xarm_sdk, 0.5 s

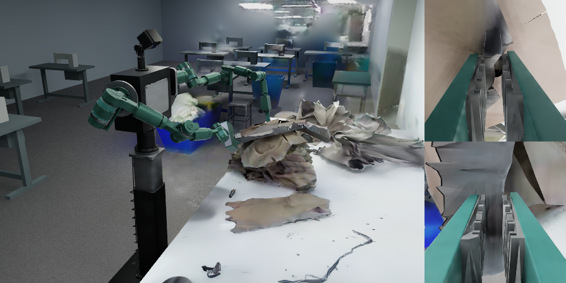R 380 287 271, 13 84 -53, 42 -53 -73, 10. L 494 620 310, 22 -16 -96, -7 98 -18, 10. Camera 949 -1676 1015, -32 88 -34, 94 34 0
right.set_servo_cartesian([380.0, 286.9, 270.5, -126.0, -24.9, 8.2])
right.set_gripper_position(106)
left.set_servo_cartesian([493.5, 619.6, 309.6, -169.3, 11.9, -173.7])
left.set_gripper_position(101)

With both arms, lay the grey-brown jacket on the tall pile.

right.set_servo_cartesian([379.4, 287.2, 265.6, -124.1, -25.0, 8.0])
right.set_gripper_position(0)
left.set_servo_cartesian([494.0, 619.2, 305.2, -168.7, 11.2, -173.3])
left.set_gripper_position(0)
